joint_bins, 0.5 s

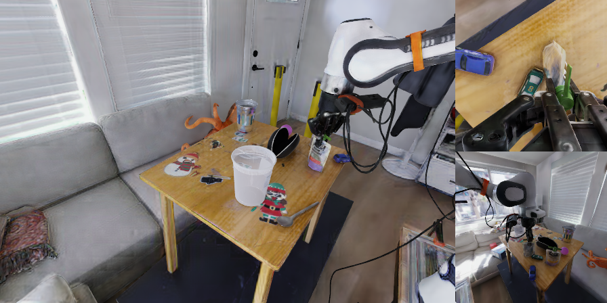R joints -12 -17 -2 -131 -1 115 22, 447 -113 100, 1 -1 -100, 57 82 0, 18. Camera 348 604 468, 46 -71 -53, -83 -55 2

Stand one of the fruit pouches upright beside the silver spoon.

136 119 143 148 134 99 165 0
